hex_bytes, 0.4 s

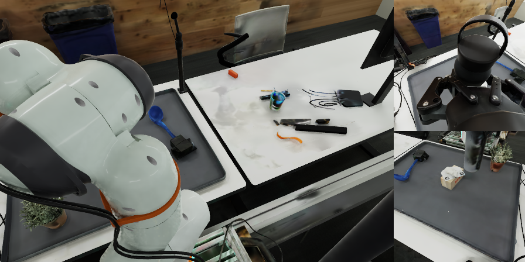R -503 588 622, 12 58 81, 99 1 -16, 75. Camera 880, -1 74 67, 100 1 0

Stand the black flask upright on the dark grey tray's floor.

66D4F37FC9367FA73B97E
